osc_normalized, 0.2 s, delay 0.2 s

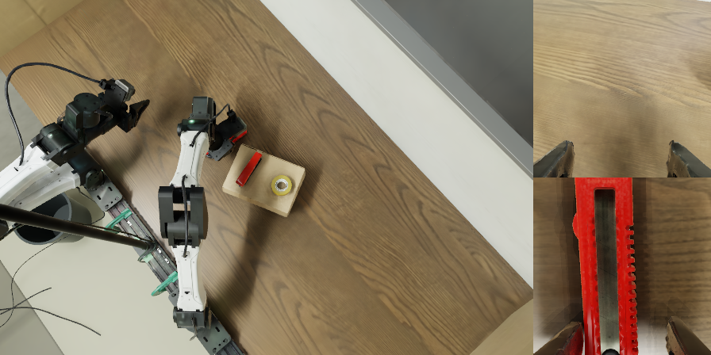R 363 93 18, 29 -6 -96, -1 -100 6, 40. L 246 293 193, 86 18 -47, 21 -98 0, 44. Camera 215 -277 1225, 15 17 -97, 77 -64 0

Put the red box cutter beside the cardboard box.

[-0.013, -0.050, 0.170, -0.001, -0.071, -0.007, 0.16, 0.000, 0.000, 0.000, 0.000, 0.000, 0.000, 0.10]
